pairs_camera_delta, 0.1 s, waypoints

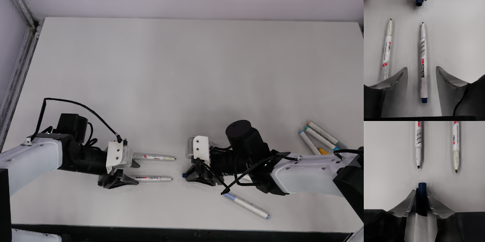R 22 137 773, -89 20 41, 1 -88 47, 13. L -119 131 761, 89 22 40, -1 89 -46, 35. Camera 780, 0 -46 -89

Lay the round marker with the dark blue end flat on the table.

R: rotation rx=-0.4 ry=+0.1 rz=-0.1 grip=-13 | L: position x=+1 y=+3 z=+1 rotation rx=-0.6 ry=+0.6 rz=+0.3 grip=-1
